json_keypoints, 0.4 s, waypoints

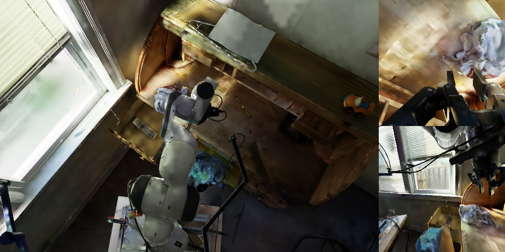R 641 -102 459, 32 8 -94, -23 97 1, 30. Camera 88 -115 1666, 32 3 -95, 10 -99 0
{"arm": {"points": [602.4, -112.1, 571.8, 646.8, -126.5, 458.5, 635.5, -77.8, 458.9]}}

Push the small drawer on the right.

{"arm": {"points": [556.5, -262.9, 674.1, 590.0, -294.3, 560.5, 598.1, -245.3, 560.2]}}
